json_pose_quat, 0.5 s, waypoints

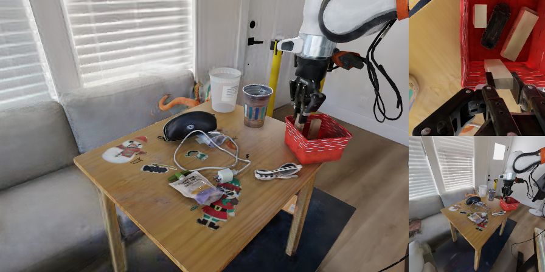R 481 -104 107, -1 4 -100, -73 68 3, 25. Camera 328 586 445, 48 -70 -52, -82 -57 1
{"arm": {"position": [0.481, -0.104, 0.107], "rotation": [0.002, -0.398, 0.917, 0.020], "gripper": 0.025}}

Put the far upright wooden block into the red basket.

{"arm": {"position": [0.485, -0.109, 0.103], "rotation": [-0.002, -0.400, 0.917, -0.003], "gripper": 0.000}}
